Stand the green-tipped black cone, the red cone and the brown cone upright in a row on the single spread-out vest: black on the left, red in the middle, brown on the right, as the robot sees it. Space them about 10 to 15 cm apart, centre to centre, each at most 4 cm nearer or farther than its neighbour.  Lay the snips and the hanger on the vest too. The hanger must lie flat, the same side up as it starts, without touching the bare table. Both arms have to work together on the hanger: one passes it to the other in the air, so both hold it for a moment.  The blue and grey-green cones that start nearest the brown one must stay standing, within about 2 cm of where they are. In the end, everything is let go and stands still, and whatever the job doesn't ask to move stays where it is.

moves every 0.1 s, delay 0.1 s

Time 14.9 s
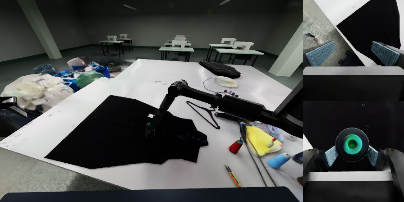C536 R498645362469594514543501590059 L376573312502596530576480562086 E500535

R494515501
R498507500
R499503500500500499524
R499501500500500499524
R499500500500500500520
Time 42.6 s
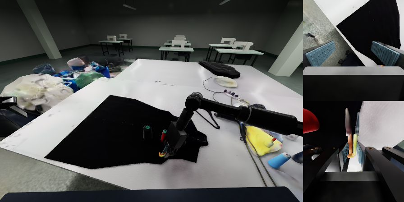C536 R517653326474596491526498403021 L376573312502596530576480562086 E500535

R452513513501518501500
R462520509500512500500
R476522504500507500500
R486521501
R495514501
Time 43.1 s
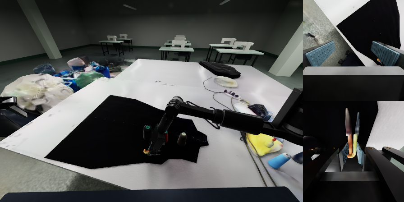C536 R497661332472596500499500400021 L376573312502596530576480562086 E500535

R498507499
R500503500500500500519
R500501500500500500519
R500501500500500500516
R500500500500500500505
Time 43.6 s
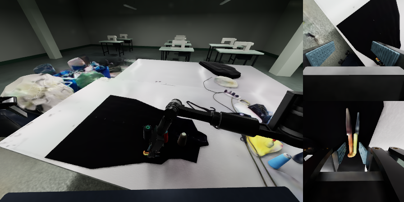C536 R496664332472596500499499400036 L376573312502596530576480562086 E500535

hold
hold
R502493500
R504485500
R509468500
R513455500
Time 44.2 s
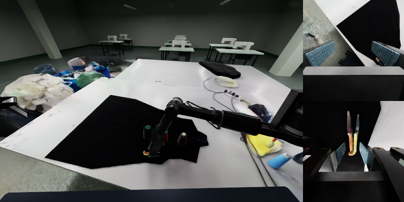C536 R497661332472596500499499400038 L376573312502596530576480562086 E500535

R518446502
R521442504
R528449509502497499500
R533456513503494498500
R541469519505487496500
